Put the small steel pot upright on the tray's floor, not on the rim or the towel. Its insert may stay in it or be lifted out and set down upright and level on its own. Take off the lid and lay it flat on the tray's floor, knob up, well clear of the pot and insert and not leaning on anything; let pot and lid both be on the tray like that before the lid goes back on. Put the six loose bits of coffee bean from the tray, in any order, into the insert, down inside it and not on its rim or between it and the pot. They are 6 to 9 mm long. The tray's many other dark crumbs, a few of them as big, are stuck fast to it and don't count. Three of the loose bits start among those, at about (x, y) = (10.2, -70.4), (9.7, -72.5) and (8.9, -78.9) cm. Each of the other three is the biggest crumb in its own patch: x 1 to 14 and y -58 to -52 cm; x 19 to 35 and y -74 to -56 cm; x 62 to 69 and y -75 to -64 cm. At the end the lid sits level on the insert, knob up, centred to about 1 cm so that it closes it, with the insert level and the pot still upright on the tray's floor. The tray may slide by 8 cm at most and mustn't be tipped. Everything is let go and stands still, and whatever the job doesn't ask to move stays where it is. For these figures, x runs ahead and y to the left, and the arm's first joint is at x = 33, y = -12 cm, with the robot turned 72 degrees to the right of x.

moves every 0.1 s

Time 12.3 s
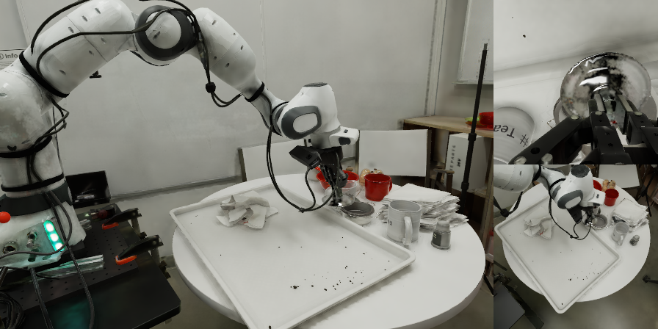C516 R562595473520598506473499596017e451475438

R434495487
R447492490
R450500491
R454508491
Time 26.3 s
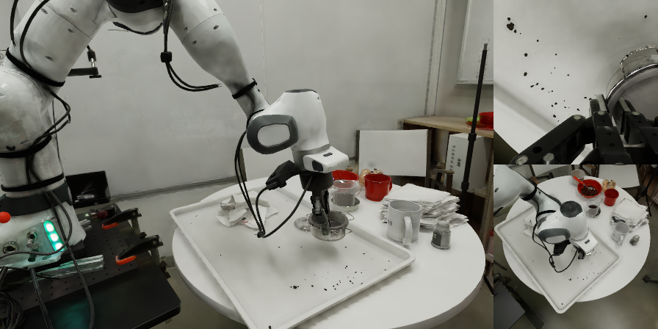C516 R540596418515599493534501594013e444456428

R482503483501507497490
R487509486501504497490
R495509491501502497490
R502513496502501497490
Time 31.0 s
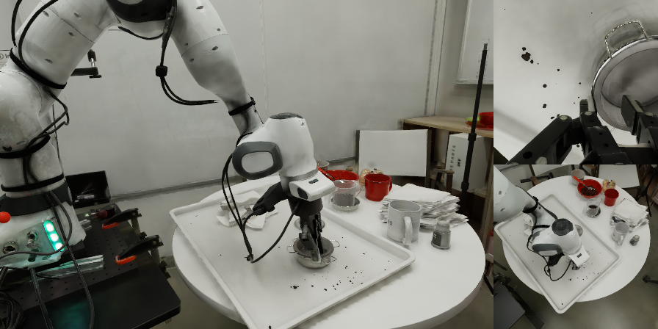C516 R535606413519598494538498592032e447459425

R491463485502505506489
R490473470503508510489
R492485463504509511493
R496502457504510511500
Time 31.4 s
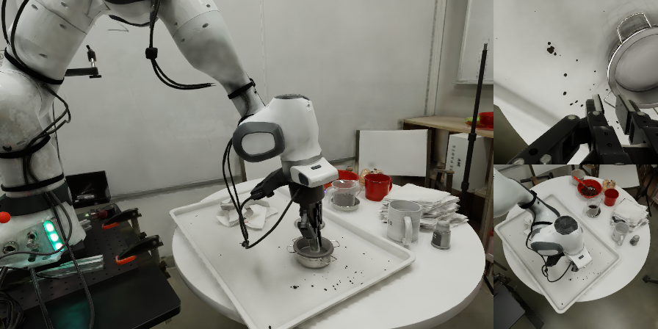C516 R532597406512599496544499590021e444453422

R501514456504510511500
R505517465504507509500
R509527475503506508500
R510534484503505507500
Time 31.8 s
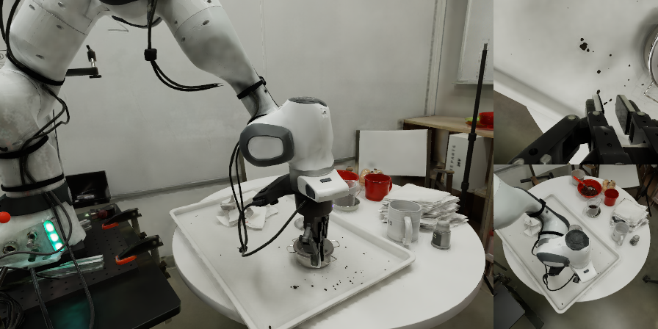C516 R531600396504600498551500586021e446455417

R510533492503504506500
R510533496502503504500
R510530498501502503500
R509526498
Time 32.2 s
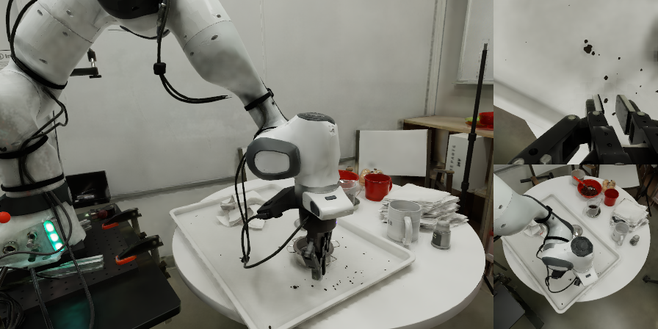C516 R531607395501600499553500585021e450461416

R509523498
R509521498
R509517497
R509515497
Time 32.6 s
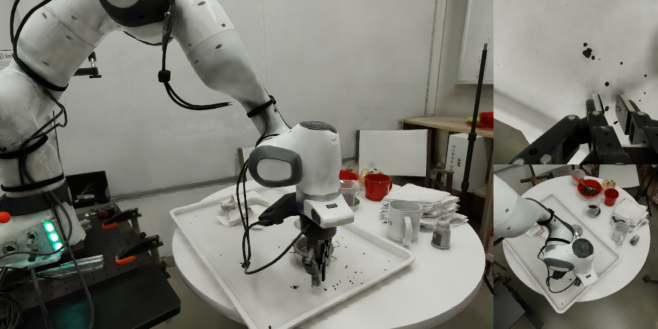C516 R531611395500600499553501585021e451464416

R509513496
R509512496
R509512496
R508512497
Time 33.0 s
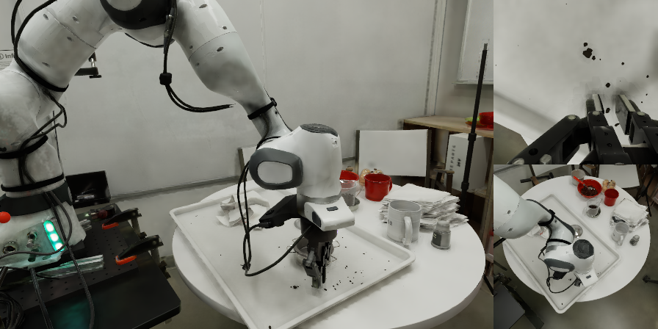C516 R531613395500600499553501585021e452465416

R508512497
R508512497
R509512496
R509512496
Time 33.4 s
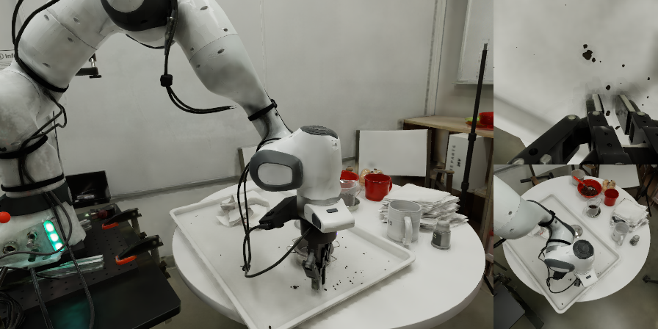C516 R531614395499600499553501585021e452466416

R509512496
R509511496
R509510496
R509509496
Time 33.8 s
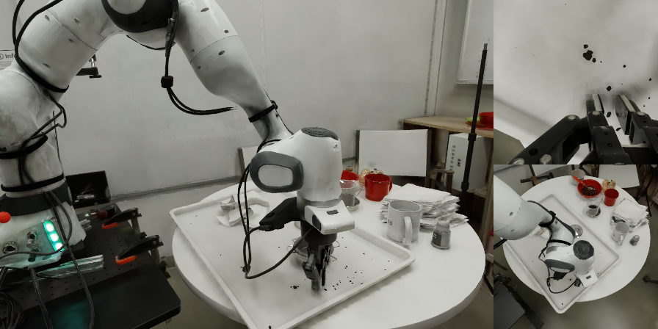C516 R531614395499600499553501585021e453467416

R509509496
R508508496
R505506497
R502505499
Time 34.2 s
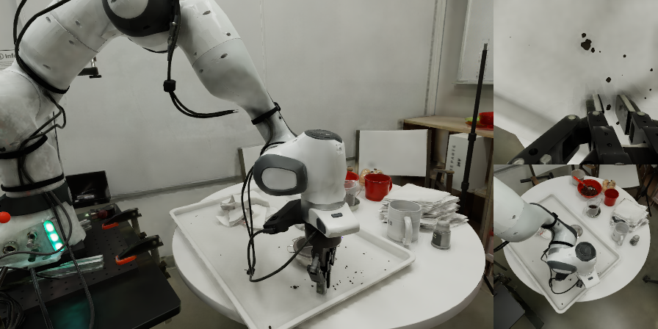C516 R534615394500600500553500585021e453468415

R499505500
R498505501
R497505501
R497505501
R497505501
R497505501
R497505501
R497505501
R497505501
R499504501500500501479
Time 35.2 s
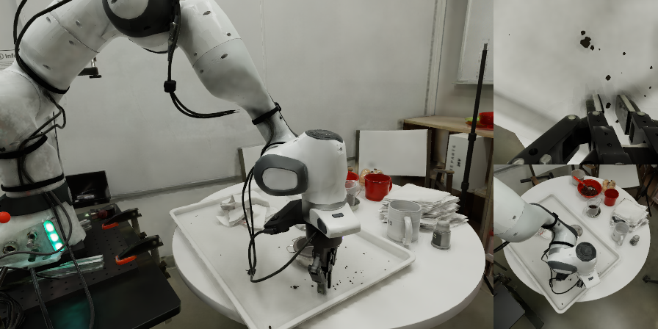C516 R534615394500600500553500585021e453468415

R500503500500500501479
R499500500500500501483
R498500501500500501493
R497490502
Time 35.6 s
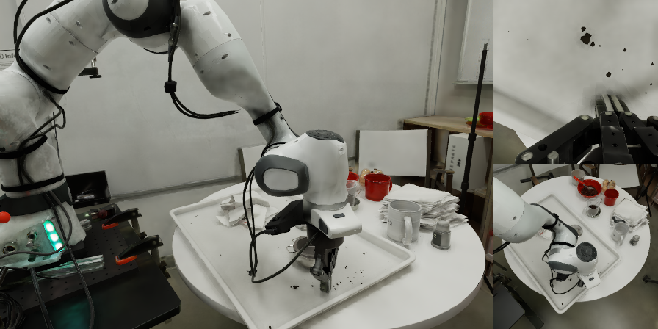C516 R535615393501600500554500584002e453468415

R497479502
R496461505500506501500
R495442509500512501498
R492442523500517502498
R487448537500520503498
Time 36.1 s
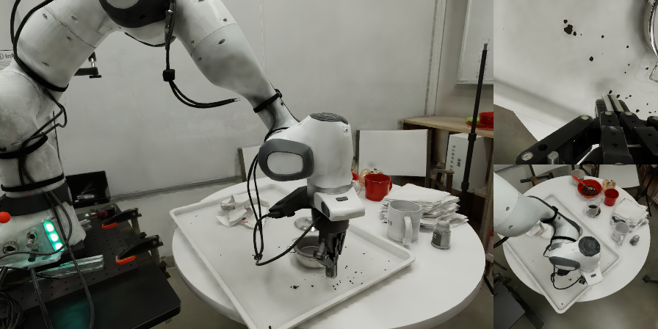C516 R538605396502600500562498578002e451464417

R483462542500519503498
R480474546500520503498
R480481545500521503498
R480484540500520503498
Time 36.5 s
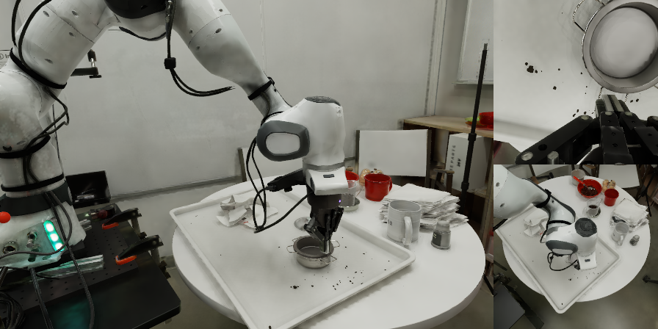C516 R538601410502600501576498565002e448460424

R482491537499520503498
R483496532499520503498
R484500527499518503498
R486500516499513503498
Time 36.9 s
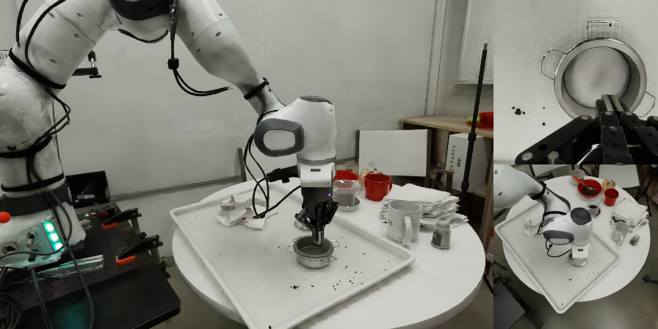C516 R536602421501600501586498551002e447461430

R488504506499509502498
R490506500499507502498
R492507497499507501498
R495507498499506501498
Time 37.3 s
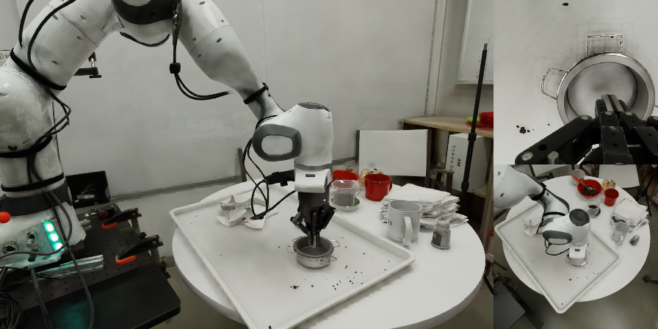C516 R534606422499600501589500546002e447462432

R497505499498505500498
R499501499498504500498
R500500500498503499498
R500500501
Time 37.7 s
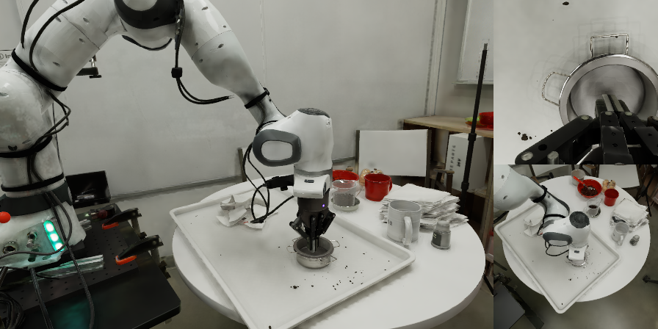C516 R533608422499600501590501544002e448464432

R500502501
R500501501
R500499502
R500496503
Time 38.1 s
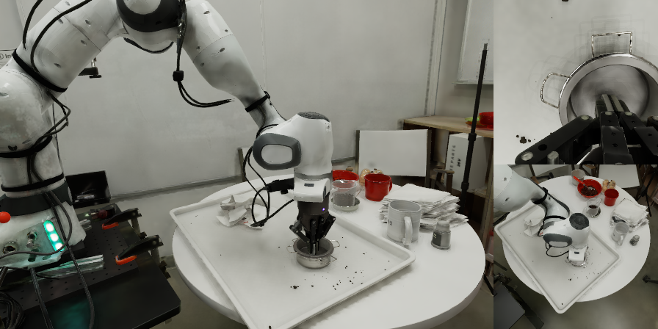C516 R533610421499600500590501543002e449466432

R500494503
R500493503
R499493502
R498494501
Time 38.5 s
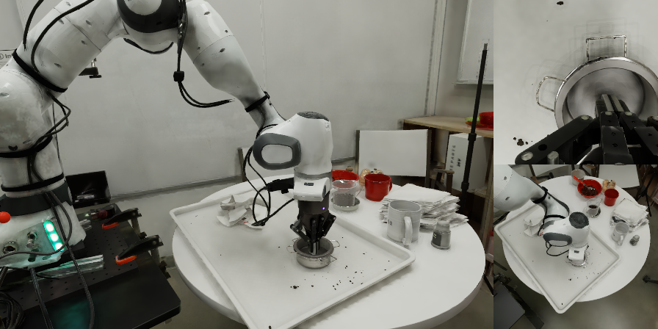C516 R534610422500600500591500542002e449466433

R497494499
R497495498
R496496498
R495497498
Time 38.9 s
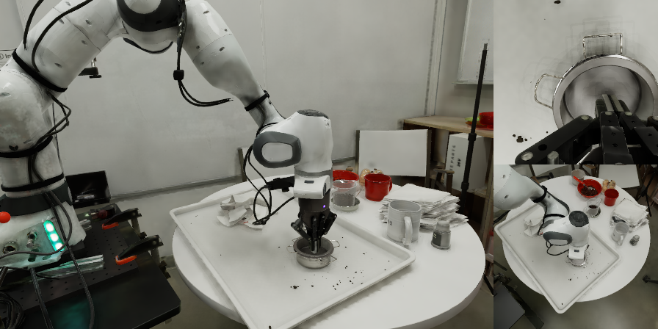C516 R534609422501600499591500542002e448466434

R495499499
R495499500
R497500501
hold
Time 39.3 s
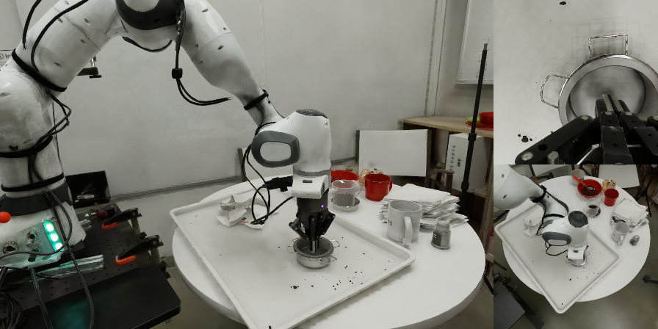C516 R533609422500600499591500542002e448465434

hold
hold
hold
hold
R501500500501499500517
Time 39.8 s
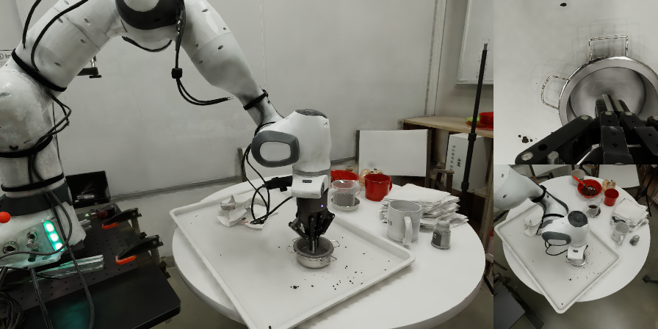C516 R533609422500600499591500542004e448465434

R501500500501499500517
R500494500501499500514
R500487500
R501473497501502500500
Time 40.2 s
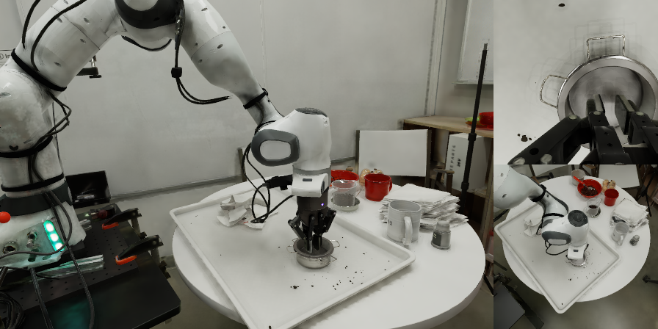C516 R534607422501600500591499542019e447464433

R500462494500504501500
R501467479500507501500
R502476467500510502500
R502488460500512502500
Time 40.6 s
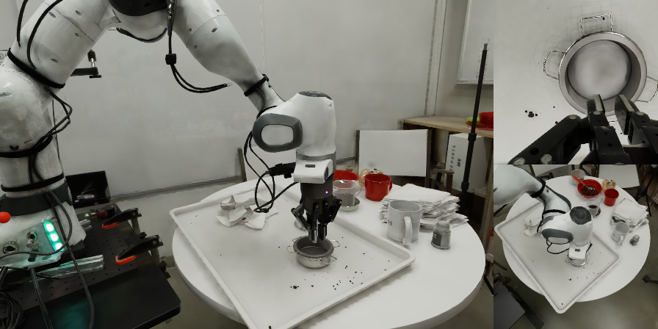C516 R536598417501600500593499536019e445459432

R503499455500513502500
R506506454500513502500
R508508459501512502500
R511516461501512501500
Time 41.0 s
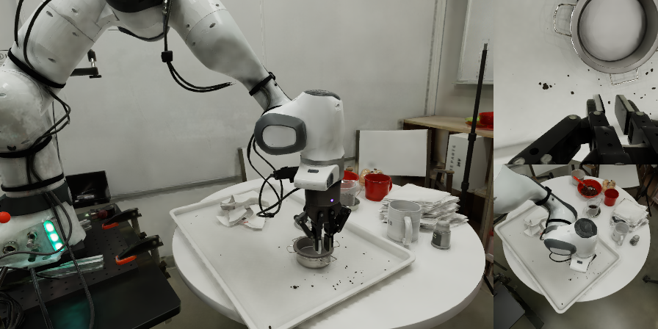C516 R536597403501600500597499525019e447459427

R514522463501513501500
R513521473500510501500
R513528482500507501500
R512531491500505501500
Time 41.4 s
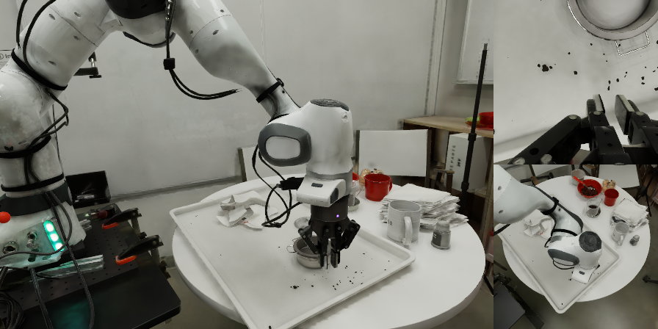C516 R537602395501600500599499517019e449463424

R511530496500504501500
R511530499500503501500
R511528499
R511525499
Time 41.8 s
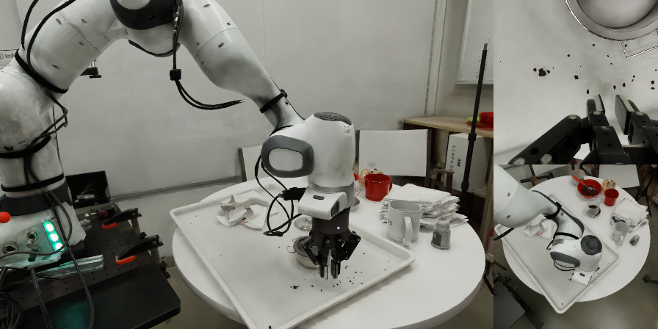C516 R536608394499600499599501515019e452467424

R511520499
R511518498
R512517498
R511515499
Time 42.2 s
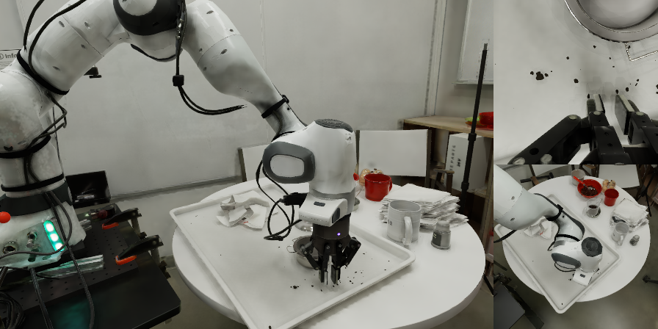C516 R536611394498600499599502515019e453470424

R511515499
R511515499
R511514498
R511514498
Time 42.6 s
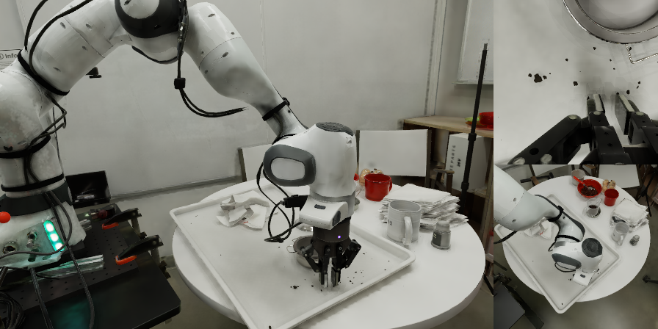C516 R537612394498600500599502515019e453471424

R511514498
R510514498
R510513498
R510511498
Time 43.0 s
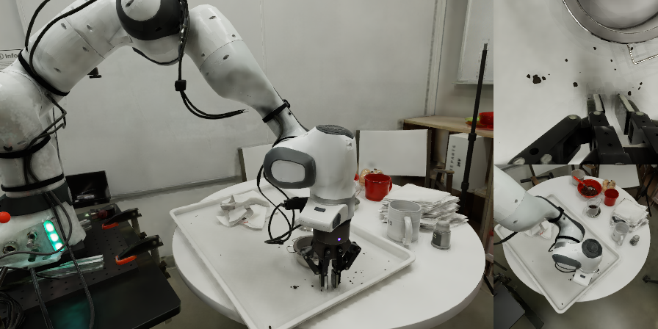C516 R537614394498600500599502515019e454472424

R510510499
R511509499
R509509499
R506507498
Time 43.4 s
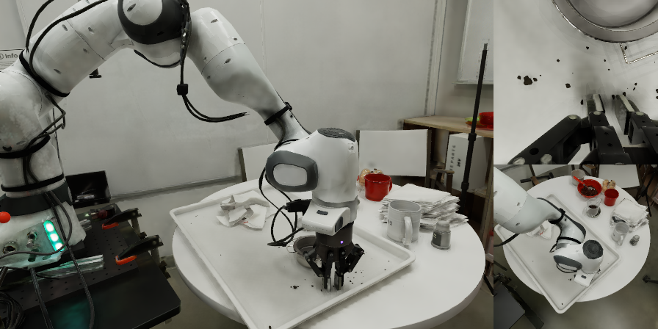C516 R539615394499600500599501514019e455474423

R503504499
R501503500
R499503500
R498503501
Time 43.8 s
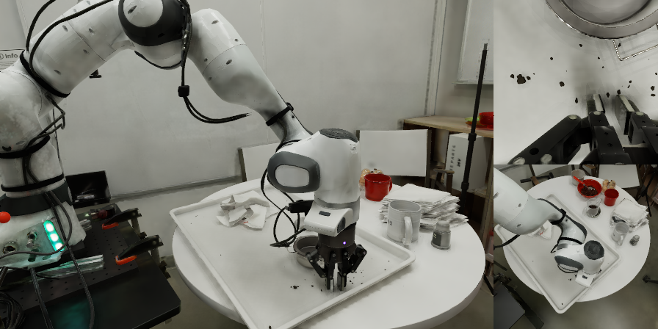C516 R540615394500600500599500513019e455474422

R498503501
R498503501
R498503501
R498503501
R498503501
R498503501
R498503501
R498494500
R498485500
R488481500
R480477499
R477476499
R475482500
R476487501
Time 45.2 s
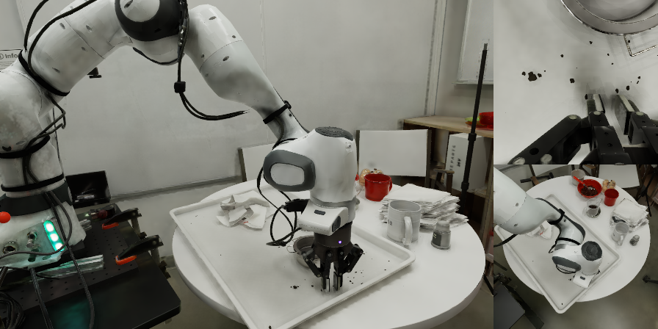C516 R537614393500600500599500512019e454472422

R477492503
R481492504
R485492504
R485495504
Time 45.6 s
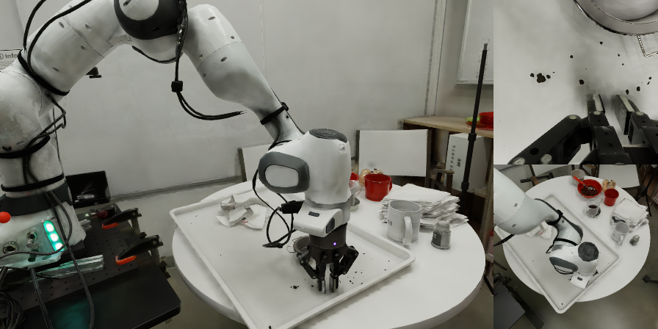C516 R535615393500600499599500511019e454471423

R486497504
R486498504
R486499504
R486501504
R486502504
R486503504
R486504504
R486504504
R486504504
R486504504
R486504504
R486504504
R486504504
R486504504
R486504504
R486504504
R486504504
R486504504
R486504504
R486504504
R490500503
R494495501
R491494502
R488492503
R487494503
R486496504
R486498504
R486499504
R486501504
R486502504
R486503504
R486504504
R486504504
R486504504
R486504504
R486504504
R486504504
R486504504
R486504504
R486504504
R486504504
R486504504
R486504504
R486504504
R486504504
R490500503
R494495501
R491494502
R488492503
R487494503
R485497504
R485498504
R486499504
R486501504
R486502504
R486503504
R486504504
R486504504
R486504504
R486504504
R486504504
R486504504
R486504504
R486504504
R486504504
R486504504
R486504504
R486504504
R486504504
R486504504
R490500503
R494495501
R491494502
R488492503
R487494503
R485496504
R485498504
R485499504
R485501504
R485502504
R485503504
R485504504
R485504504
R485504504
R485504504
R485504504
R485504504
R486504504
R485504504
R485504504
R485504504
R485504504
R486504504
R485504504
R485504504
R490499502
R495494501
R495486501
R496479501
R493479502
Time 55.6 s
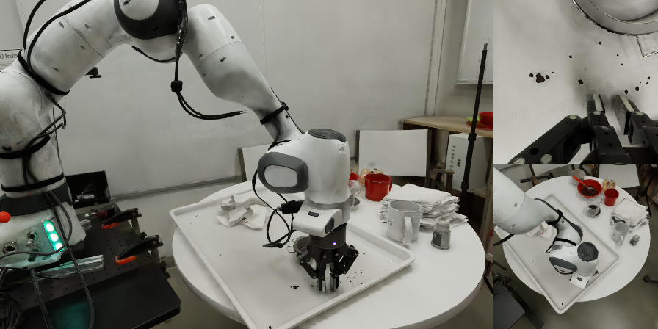C516 R535614393501600500599499511019e454471423

R490479502501498502500
R486479503501498502500
R483480503500497502500
R482481503500497502500
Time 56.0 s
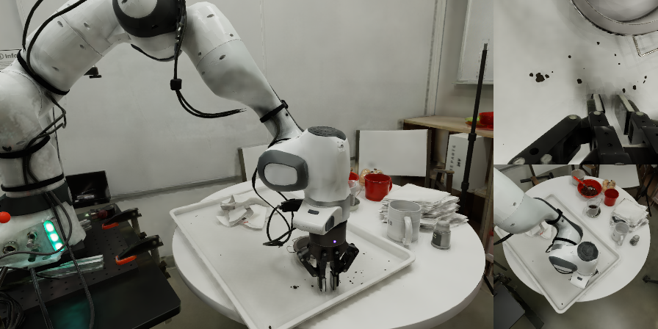C516 R535613393501600500599499511019e453470423

R484482503500497502500
R486482502500497502500
R487483501500497502500
R488483501500497501500
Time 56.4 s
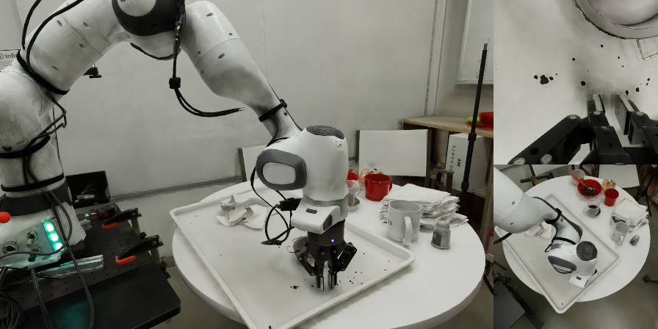C516 R534613393501600500599499511019e453469423

R488483501500497501500
R489484501
R491488501
R493494501
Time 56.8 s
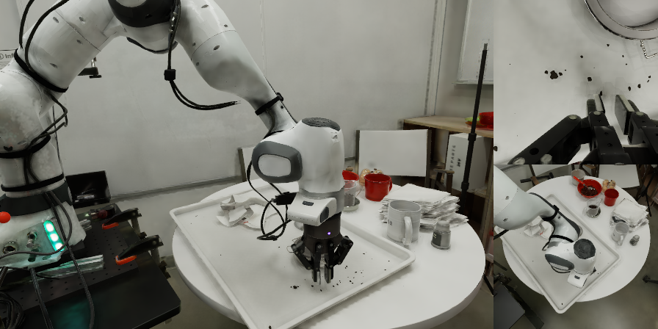C516 R532609393501600500599499514019e451465424

R496499500
R498502500
R501503499
R502503499
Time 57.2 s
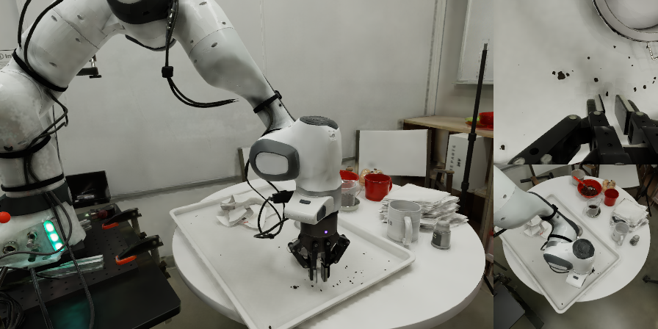C516 R531608394500600500599500514019e450464424

R503502499
R503502499
R503502499
R503502499
R503502499
R503502499
R503508499
R503512500
R502514500
R503514500
R504513501
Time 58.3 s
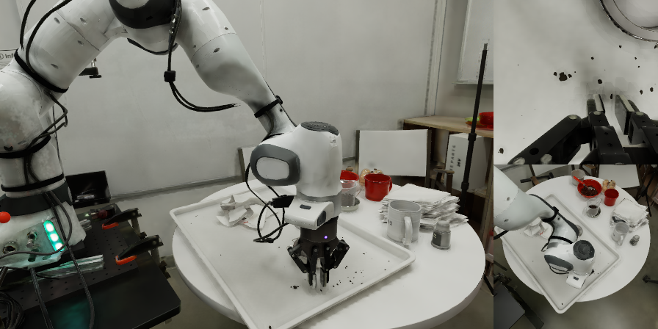C516 R530612393499600499599501514019e451467424

R505511501
R505509502
R505508502
R505508502
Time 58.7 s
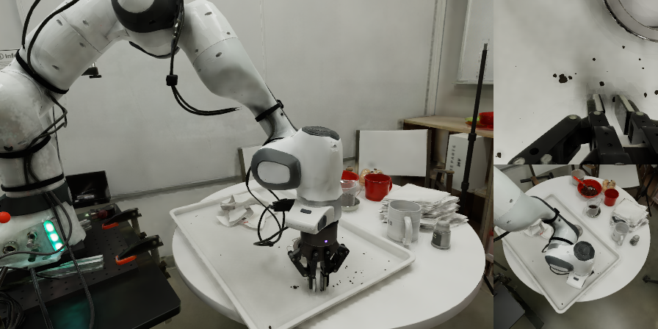C516 R530614393498600499599502514019e452468424

R505507502
R505507502
R506507502
R506506502
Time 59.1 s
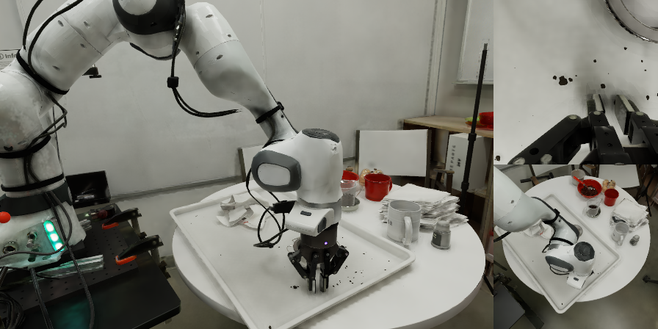C516 R530615393498600499599502514019e453469424

R506505502
R506504501
R505503501
R505503501
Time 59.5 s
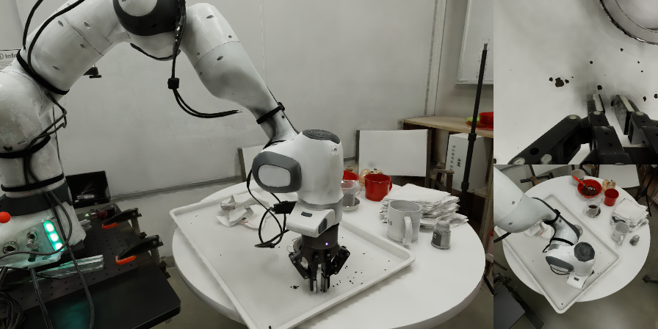C516 R531615393499600500599501514019e453470424

R503503500
R501503500
R499503501
R499503501
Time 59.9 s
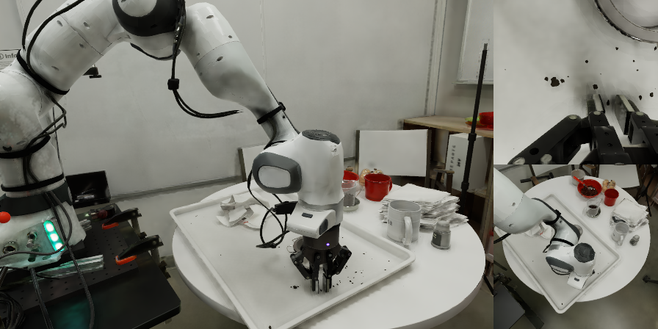C516 R532615393500600500599500514019e453470423

R498503501
R498503501
R498503501
R498503501
R498503500
R498503501
R499503500500500501481
R500502500500500501481
R500502500500500501485
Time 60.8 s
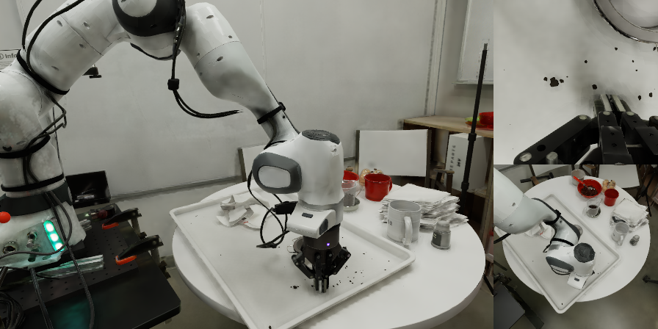C516 R532615393500600500599500514003e453470423

R498499499500500501495e500499501
R498490499
R498480499
R498460503500497501500
R499441507500493501499
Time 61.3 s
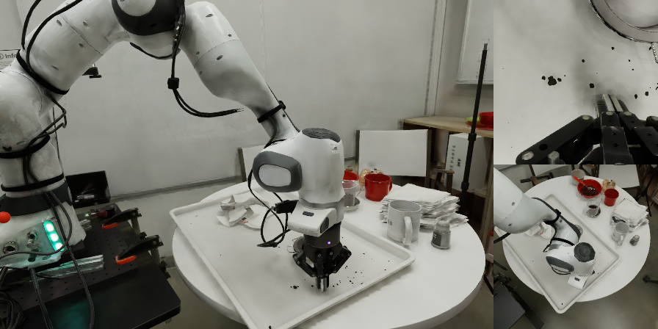C516 R533613394501600500599498515001e452468423

R497440521500489501499
R491448535500488503499
R486460545499487504499
R484472548498487504499
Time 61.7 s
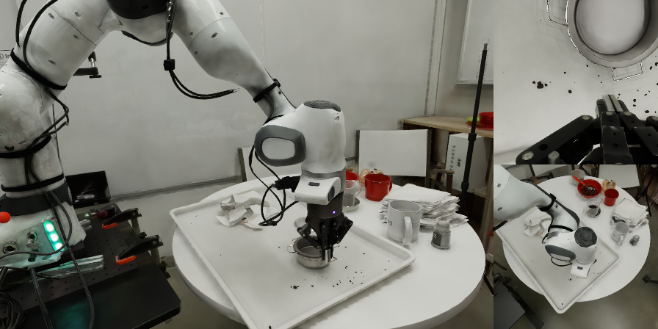C516 R537601404503600502596496526001e448461426

R484480548498486504499
R485483543498487504499
R486492536498488504499
R487499528498489503499
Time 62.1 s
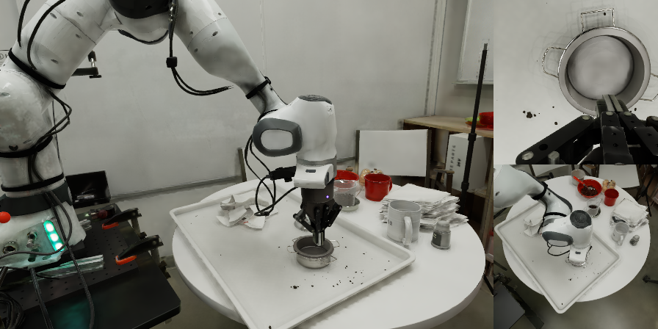C516 R536601418502600501592497538001e446460432

R489503521499491503499
R490501510498493503499
R493504501497495502499
R496506497497496501499
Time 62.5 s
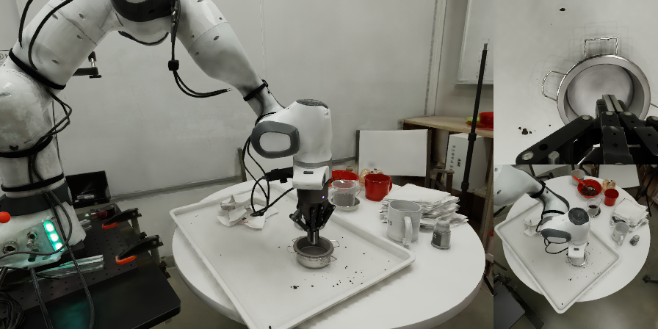C516 R534604423500600502590499544001e446461433

R498507497497497501499
R499507497498497501499
R500505498498498500499
R502504497
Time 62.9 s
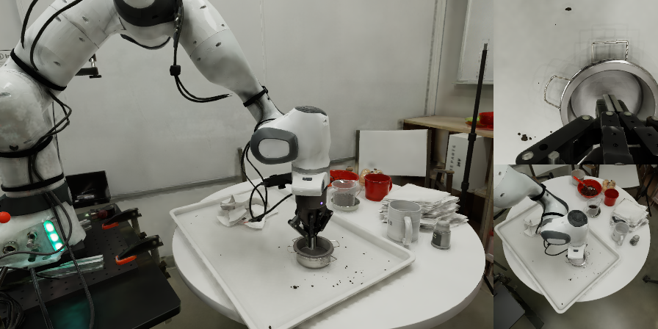C516 R532607423500600501589500546001e447463434

R503503497
R503503497
R503500497
R503498497
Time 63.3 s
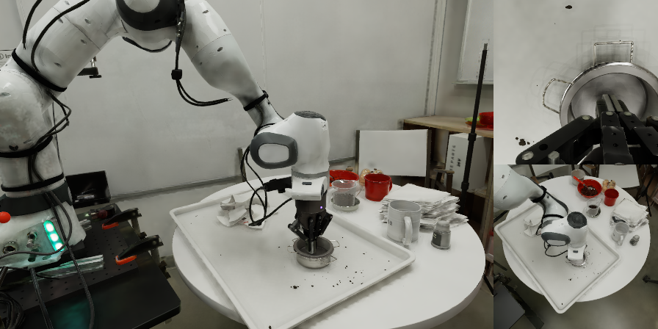C516 R532610423500600501589500546001e448465434

R503495498
R503494498
R503493498
R502494498
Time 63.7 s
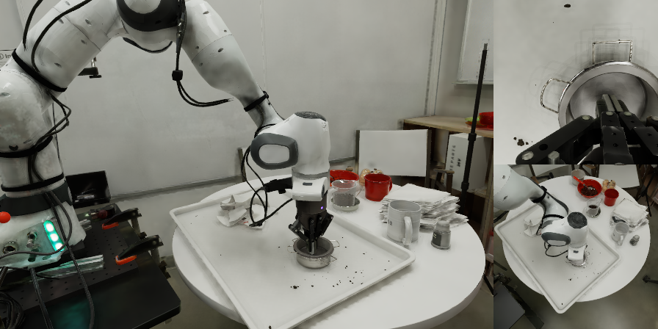C516 R533610423500600501589499546001e448465434

R501494498
R500495498
R499495498
R498496498
